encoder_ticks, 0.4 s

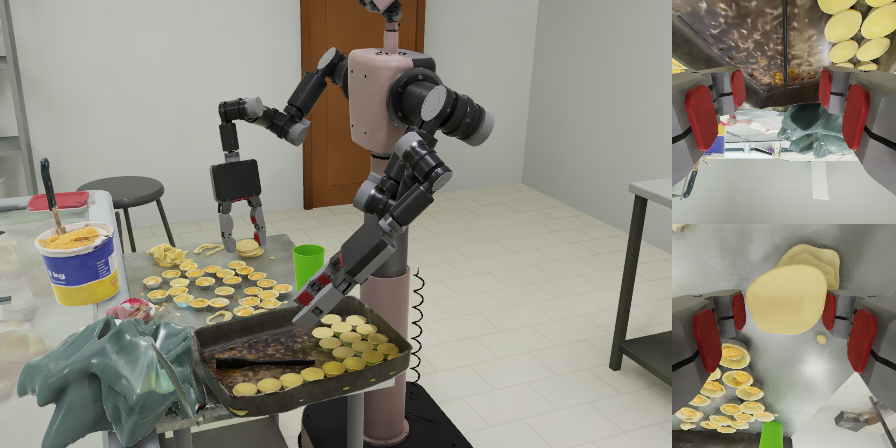R joints -51 98 -138 76 36 -99 -51, 404 -152 33, -6 24 -97, -97 -24 0, 85. L joints -118 -91 39 -128 -23 126 -130, 429 524 137, 66 -21 -72, 31 95 0, 83. Torso joints 205. Base. Camera 816 1848 845, -31 -89 -34, -94 33 0
1469,3167,478,2917,2454,922,1469,85,704,1014,2488,593,1791,3479,572,83,205,0,0,2048

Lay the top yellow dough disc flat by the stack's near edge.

1468,3165,478,2917,2454,923,1469,84,704,1014,2488,593,1791,3479,572,84,205,0,0,2048
